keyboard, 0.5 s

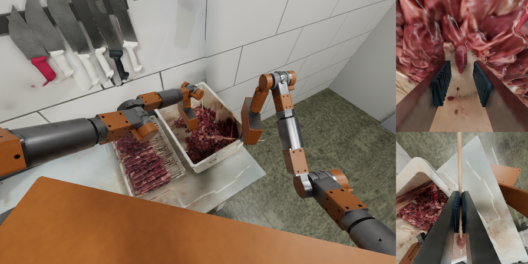R 198 605 404, 0 100 -1, -8 -1 -100, 2. L -50 775 586, 0 100 0, 44 0 -90, 29. Base. Head 12 54. Camera 818, 1 81 58, 100 -1 0

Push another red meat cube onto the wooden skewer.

R> x2 L> a2 f3 w1 x5
